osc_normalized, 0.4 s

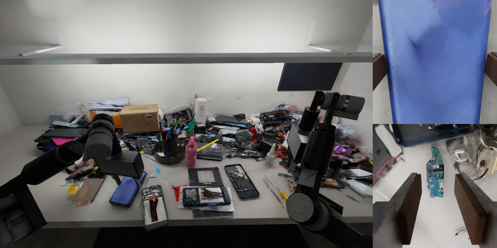R 649 -419 51, 0 0 -100, -96 29 0, 24. L 594 213 29, 17 -3 -99, -19 -98 0, 74. Base. Camera 127 1 557, 86 -1 -50, -1 -100 0

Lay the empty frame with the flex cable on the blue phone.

[0.000, 0.000, 0.000, 0.000, 0.000, 0.000, 0.36, 0.002, 0.001, 0.125, 0.003, 0.001, 0.002, -1.00, 0.000, 0.000, 0.000]
